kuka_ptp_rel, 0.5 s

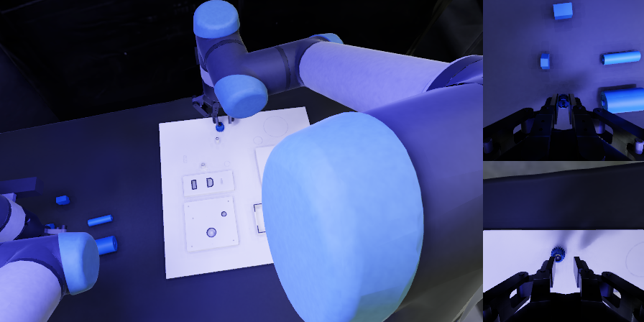R joints -176 -62 100 -128 -90 11, 597 -76 59, -1 0 -100, -12 -99 0, 24. L joints -187 -86 136 -140 -91 0, 391 334 51, -1 -1 -100, -12 -99 1, 13. Camera 146 8 748, 43 -12 -90, -26 -97 1

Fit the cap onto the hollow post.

R: PTP_REL {A1 -11.90, A2 -6.84, A3 9.92, A4 -3.02, A5 -0.01, A6 -11.87}
R: GRIP(47.3)
L: PTP_REL {A1 -10.54, A2 4.14, A3 -6.16, A4 0.00, A5 -8.17, A6 -10.88}
L: GRIP(0.0)
